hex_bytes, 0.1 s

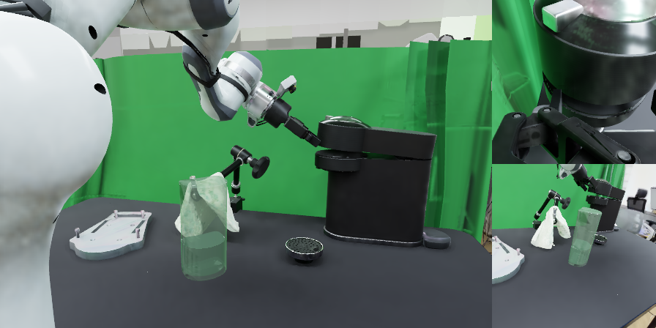R 199 124 896, 81 57 -13, -15 -2 -99, 83. Camera 388, 0 20 98, 100 0 0

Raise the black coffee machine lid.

7B3803853800800800018
